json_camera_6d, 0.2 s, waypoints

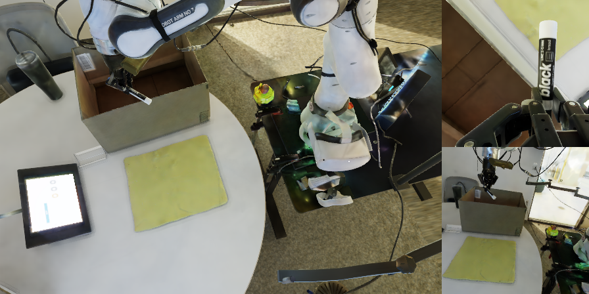R -293 -184 890, -6 52 85, -37 78 -50, 17. Camera 1062, 0 -46 -89
{"arm": {"position": [-0.293, -0.184, 0.890], "rotation": [0.927, 0.348, -0.139, -0.369, 0.783, -0.500], "gripper": 0.017}}

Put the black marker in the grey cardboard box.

{"arm": {"position": [-0.326, -0.234, 0.966], "rotation": [0.677, 0.635, -0.371, -0.733, 0.624, -0.271], "gripper": 0.000}}
